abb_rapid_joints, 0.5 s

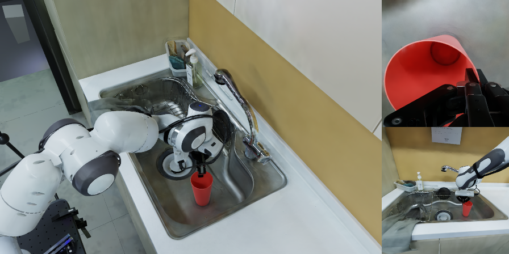R joints 7 44 6 -89 -15 129 45, 675 111 -60, -4 -14 -99, 41 90 -15, 4. Camera 273 -499 1059, 33 57 -75, 87 -49 1
MoveAbsJ [6.7,43.6,5.9,-89.1,-14.6,128.6,44.6], vmax, fine, tool0;
g_MoveTo 3.8;

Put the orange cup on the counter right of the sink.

MoveAbsJ [6.0,40.0,6.4,-89.5,-13.6,125.5,43.3], vmax, fine, tool0;
g_MoveTo 0.0;
